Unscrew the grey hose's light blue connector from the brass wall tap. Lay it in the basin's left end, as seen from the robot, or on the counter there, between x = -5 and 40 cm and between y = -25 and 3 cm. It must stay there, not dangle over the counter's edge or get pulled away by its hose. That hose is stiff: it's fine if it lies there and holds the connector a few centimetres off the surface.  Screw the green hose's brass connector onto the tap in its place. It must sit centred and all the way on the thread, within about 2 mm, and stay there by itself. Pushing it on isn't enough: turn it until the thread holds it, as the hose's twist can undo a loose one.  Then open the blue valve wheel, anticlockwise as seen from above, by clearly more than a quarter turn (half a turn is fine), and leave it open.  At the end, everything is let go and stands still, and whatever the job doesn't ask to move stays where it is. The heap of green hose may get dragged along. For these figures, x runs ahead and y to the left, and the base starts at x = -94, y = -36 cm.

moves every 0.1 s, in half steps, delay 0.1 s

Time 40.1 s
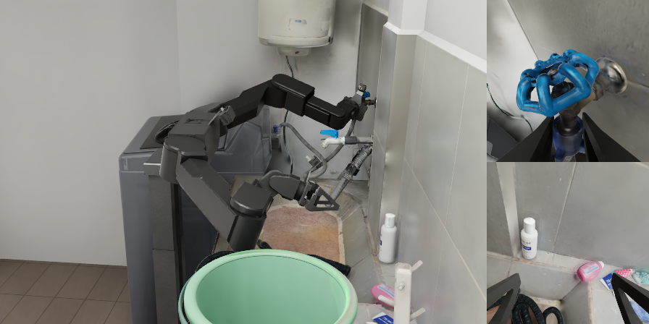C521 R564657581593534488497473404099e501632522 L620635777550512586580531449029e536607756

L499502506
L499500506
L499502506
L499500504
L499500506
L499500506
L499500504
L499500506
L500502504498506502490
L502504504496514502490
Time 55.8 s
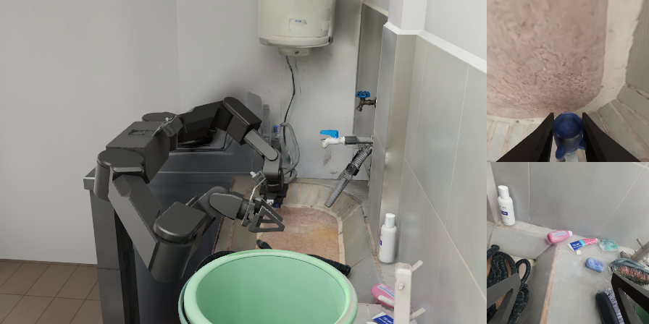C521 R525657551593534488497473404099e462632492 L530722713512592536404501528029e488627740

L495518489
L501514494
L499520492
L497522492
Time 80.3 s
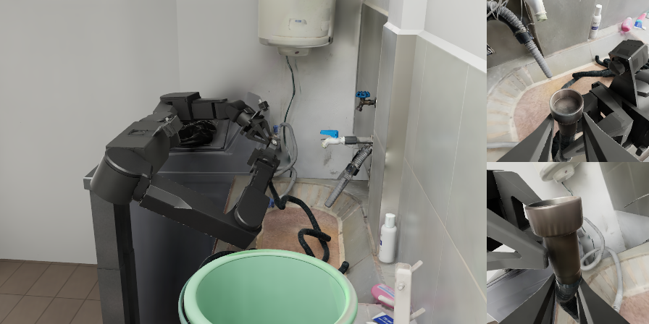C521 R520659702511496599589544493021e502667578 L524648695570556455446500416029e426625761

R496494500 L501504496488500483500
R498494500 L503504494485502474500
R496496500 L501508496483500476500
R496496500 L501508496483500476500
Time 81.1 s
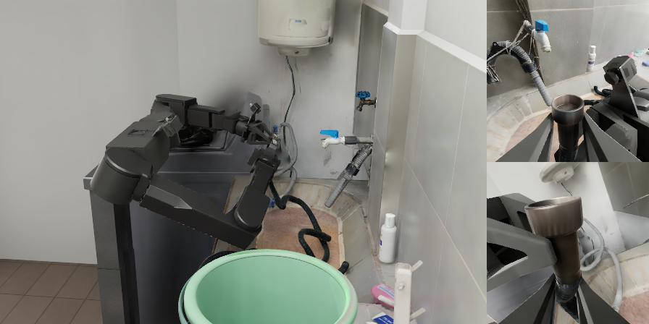C521 R520659701511495599589544492021e502667578 L526647694581525447446501416030e422625761

L498506496
L498506496
L498506496
L498506496
hold
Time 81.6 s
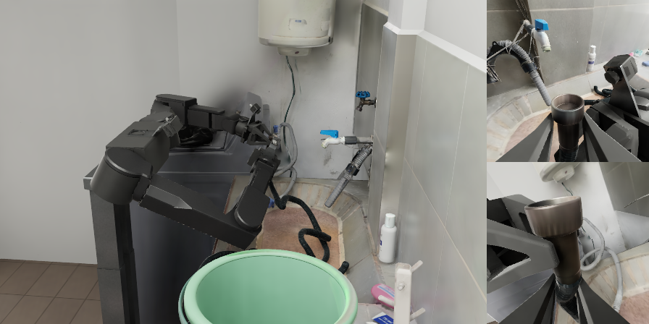C521 R520659701510495599589544493021e502667578 L526648694581526447446500416030e422625761

hold
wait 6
L502500500
L506502499
L506506497
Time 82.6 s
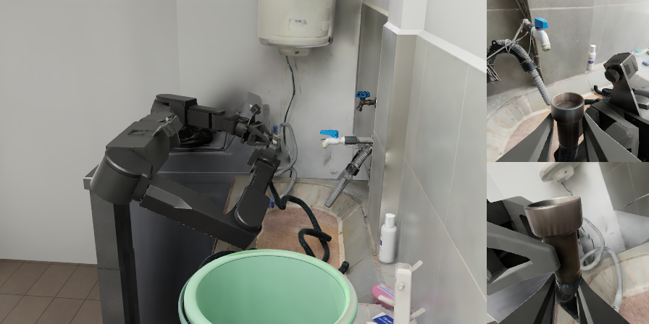C521 R520659701511496599589544492021e502667578 L526648694581526447446500416030e422625761

L506504497
L503502496500500500469
L504500498500500500469
L502500498500500500480
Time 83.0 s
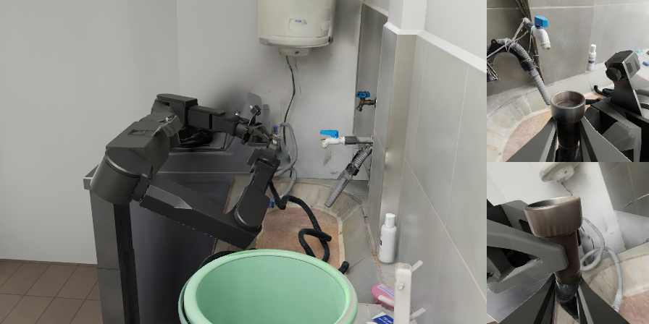C521 R520659701511496599589544492021e502667578 L526649694581525448446500416021e423625761

L502500498500500500480
L502500498500500500480
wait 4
R498498500500500500514
R498498500500500500514
R498496500500500500513
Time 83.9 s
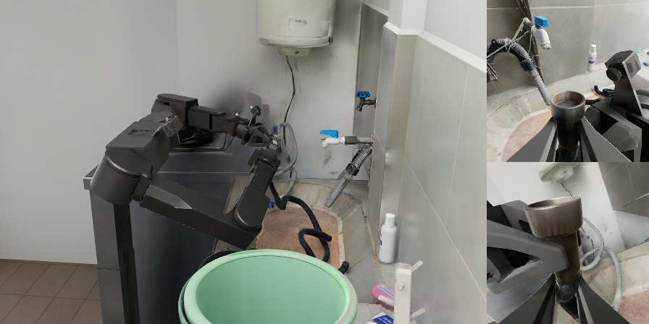C521 R520659701511495599589544492031e502667578 L526651694581527448446499416021e423625761

L500488500
L500488502
L500488502
R498496500 L502490502
R497496494 L500492502
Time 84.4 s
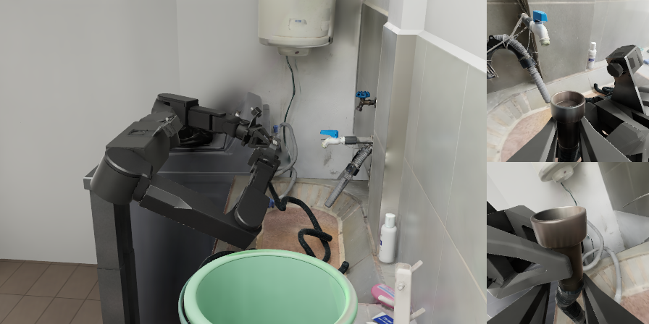C521 R520659701511496599589544492033e502667577 L526650694581527448446500416021e423625761

R497496488 L500494502
R497498472502500500505 L500494502
R499500456500500498505
R498502436497504494514e504494433
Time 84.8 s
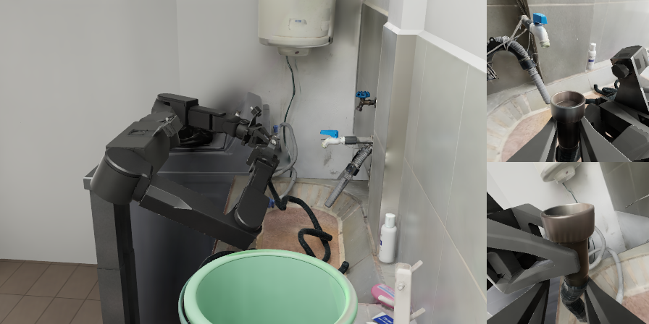C521 R519658697511495599590543492040e502667572 L526650694581526447446500416021e423625761

R499502424497506490512
R490504419492506485525
R493496424492508481520
R486490437494506481511
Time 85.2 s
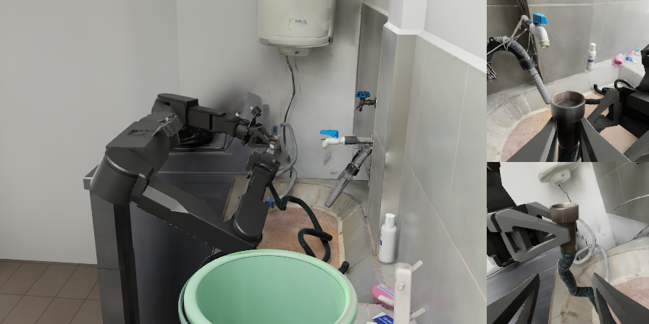C521 R518659683516497599593535486066e501667560 L526650694581526447446500416021e423625761

R490494449494506483518
R490498455492504487517
R497500460493504489509
R498498466495504489500
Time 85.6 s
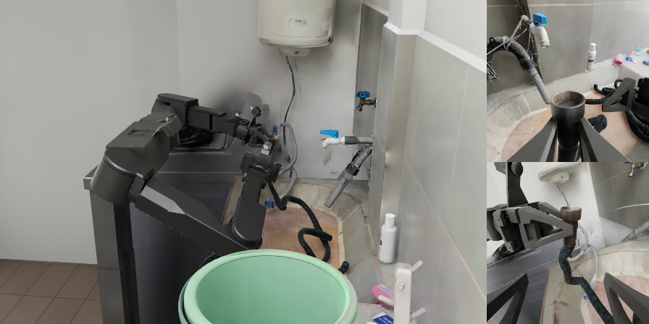C521 R517657676519498598594527482083e500665553 L526650694581526447446500416021e423625761

R499502472495504491500
R499502476495502493500
R501502478495502495507
R503502477495504493507
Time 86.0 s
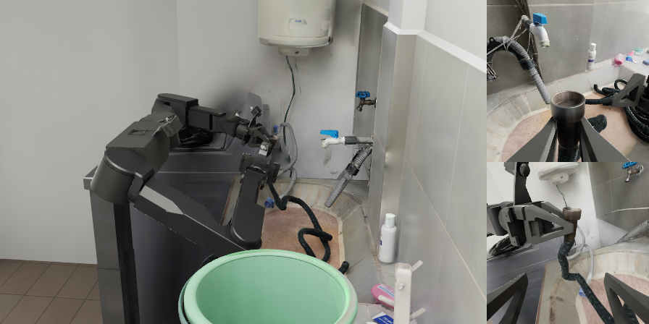C521 R516657673520498598595525481085e500664549 L526650694581526447446500416021e423625761

R503502475495504493505
R501502476495502493500
R504502481495502495500
R504502487
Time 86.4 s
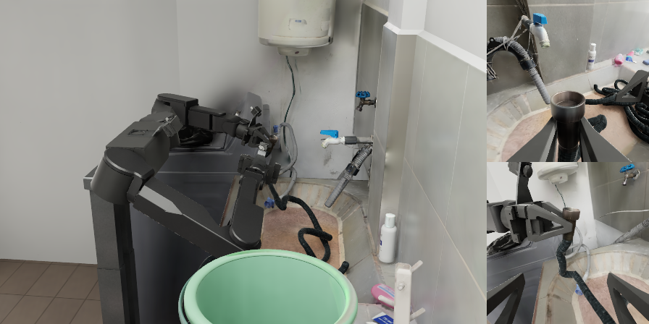C521 R516657670522498598595521479089e500664547 L526650694581526447446500416021e423625761

R503502492
R505502491
R505504491
R505502493
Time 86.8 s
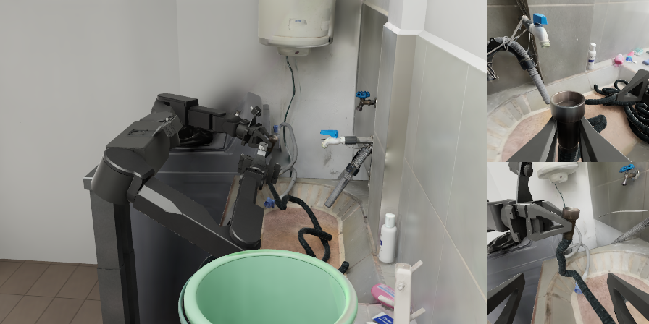C521 R516657670522499598595521479089e500663546 L526650694581526447446500416021e423625761

hold
hold
R503502496498502498500e500496496
R512512482492508497500e498490486
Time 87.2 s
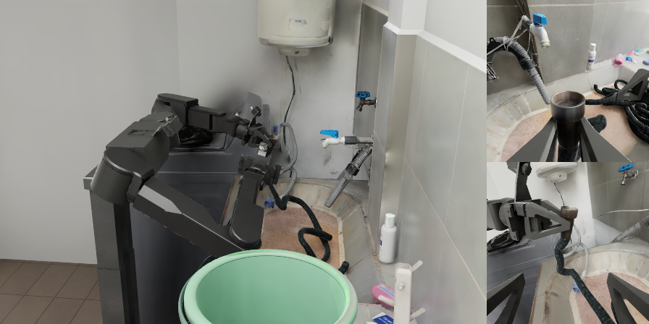C521 R517658669523500597595520478089e500662545 L526650694581526447446500416021e423625761

R522524465483514494500e497480472
R531532444475520491500e495470458
R539536425470526490500e491462447
R543536404467530490500e486454437
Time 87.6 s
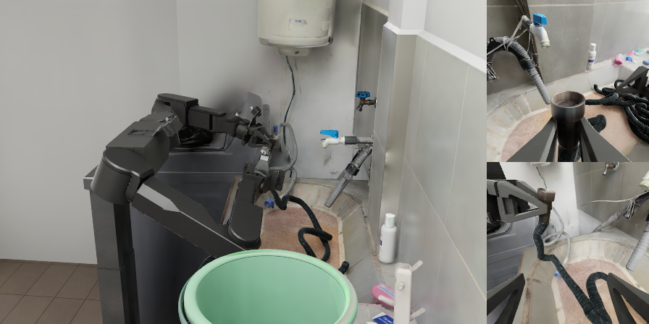C521 R524665659538515591591509460089e498657538 L526650694581526447446500416021e423625761

R544534384464536488500e481448432
R544522364466540488500e475442427
R536514348467542490500e468440423
R530500337469546490500e462438424
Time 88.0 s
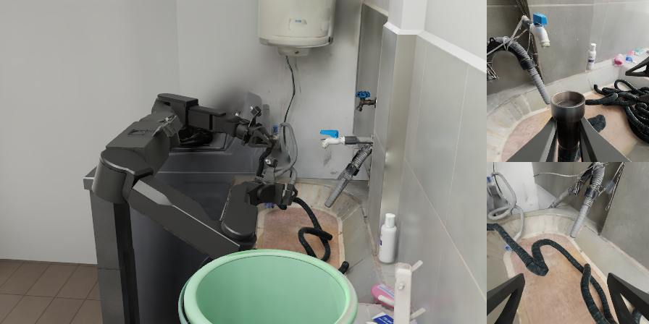C521 R537671625569534564571486431089e493645522 L526650694581526447446500416021e423625761

R517488331473550493500e457438427
R501478331479550493500e451440429
R486470335485546494500e445444430
R474470338490546497500e440448435
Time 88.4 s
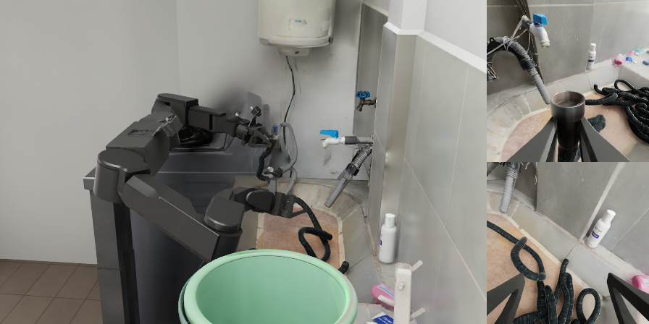C521 R539667588589537526538472412089e483634508 L526650694581526447446500416021e423625761

R465464349496546497500e439452443
R456466368500540498500e442458451
R452468387502534498500e444466458
R454472403504532498500e449472466
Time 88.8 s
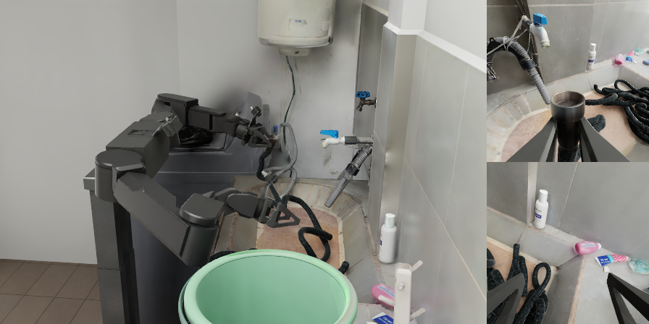C521 R532660563594535500511471405089e473627499 L526650694581526447446500416021e423625761

R459480427504524500500e461478475
R468488454504516501500e471484481
R480490470504510500500e482490488
R493496493e494496497
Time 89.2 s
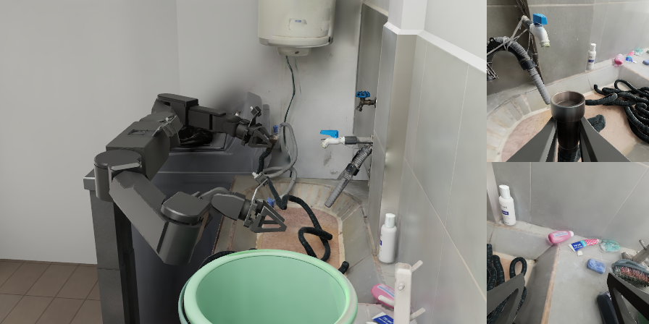C521 R526657551593534488497473404089e466624494 L526650694581526447446500416021e423625761

R496502499
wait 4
B503503500
B506507500
B509510500
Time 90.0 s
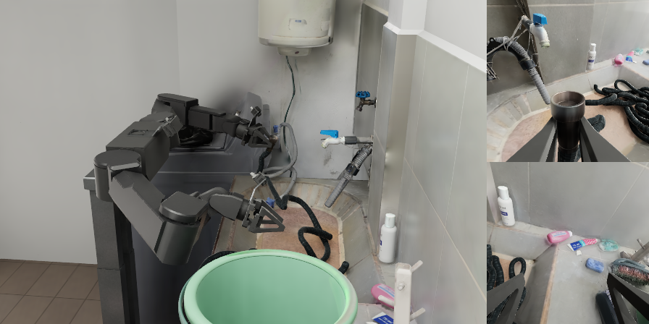C521 R526657551593534488497474404089e466623495 L527650694581526447446500416021e424625762

B512513500
B514515500
B514515500
B515515501
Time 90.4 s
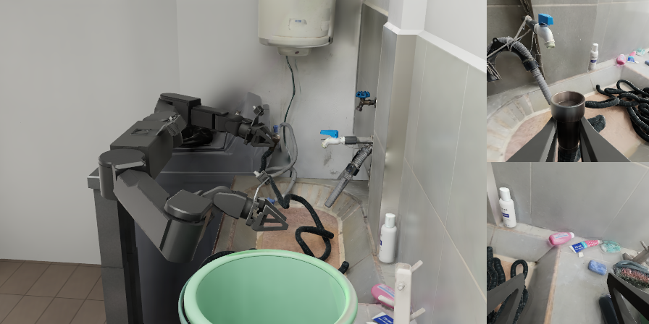C521 R529657554593534488497474404089e469623497 L530650697581526447446500416021e427625764

B515515501
B515515500
B514515500
B514515500
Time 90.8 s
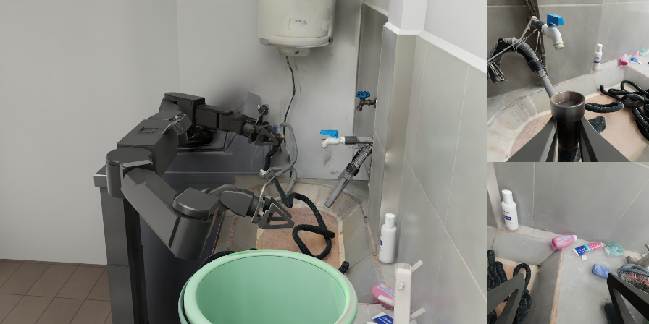C521 R533657557593534488497474404089e473623500 L534650700581526448446500416021e431625767

B514515500
B514515500
B514515500
B514515500
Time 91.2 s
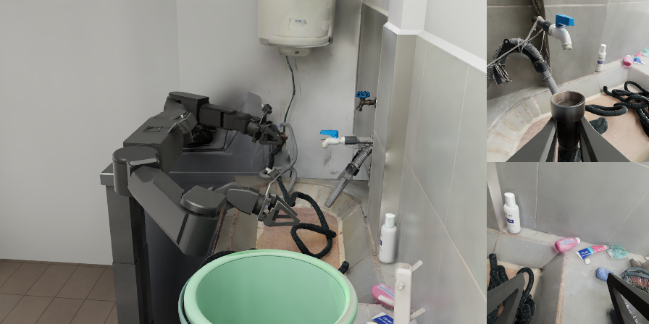C521 R537657561593534488497474404089e477623504 L538650704581526448446500416021e435625771

B514515500
B514515500
B514515500
B515514500
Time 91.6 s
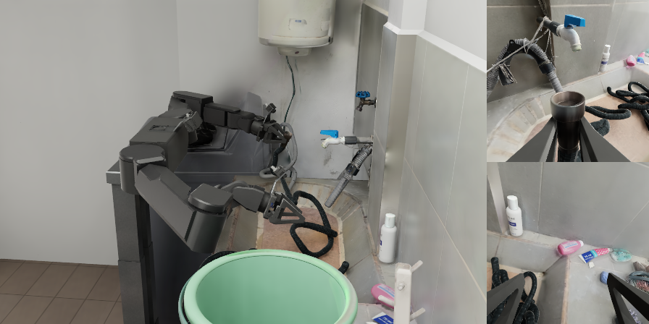C521 R540657563593534488497474404089e480623507 L541650707581526448446500416021e438625773

B515514500
B515514500
B514515500
B514515500
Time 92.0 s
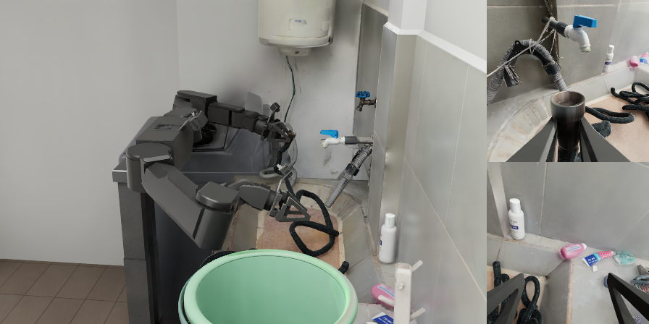C521 R544657566593534488497474404089e484623510 L545650710581526448446500416021e442625777

B514515500
B514515500
B514515500
B514515500
